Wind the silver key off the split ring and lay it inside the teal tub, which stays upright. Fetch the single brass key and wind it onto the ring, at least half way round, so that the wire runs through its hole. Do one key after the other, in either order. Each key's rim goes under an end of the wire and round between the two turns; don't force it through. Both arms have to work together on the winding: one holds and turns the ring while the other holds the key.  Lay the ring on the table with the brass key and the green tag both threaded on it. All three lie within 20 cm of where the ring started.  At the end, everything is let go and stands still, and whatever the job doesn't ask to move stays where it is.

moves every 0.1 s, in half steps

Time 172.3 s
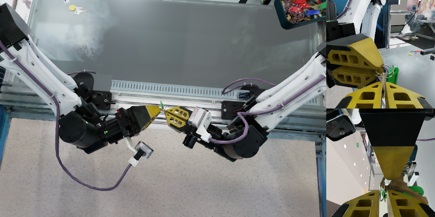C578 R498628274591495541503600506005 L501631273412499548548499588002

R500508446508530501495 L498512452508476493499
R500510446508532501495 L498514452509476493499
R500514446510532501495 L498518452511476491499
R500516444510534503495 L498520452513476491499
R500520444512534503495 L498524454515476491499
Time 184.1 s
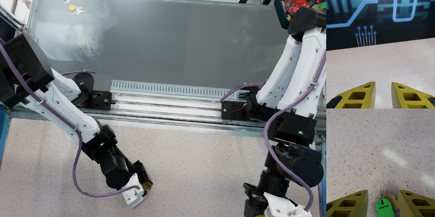C578 R486677217547562437419503442029 L553632202471520406404501530015

R460444557509500507500
R457442566513500509500
R453440568515500511500
R459454559517500511500
R466468551515500511500
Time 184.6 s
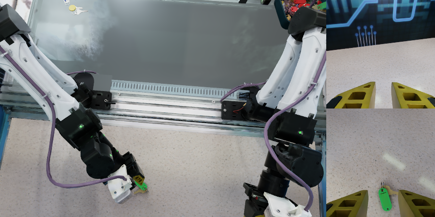C578 R481659224548559435419503442029 L553632202471520406404501530015

R473500542517500511500
R479520536517500511500
R484522527515500509500
R488512523511500507500
R491508519508500505500
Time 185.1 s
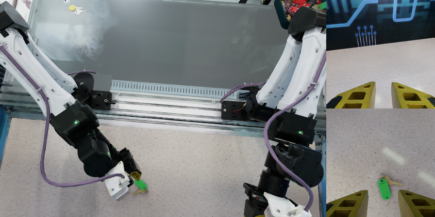C578 R478660227546564439419503442029 L553632202471520406404501530015

R491504517506500504500
R493502513
R495498508
R498500504
hold
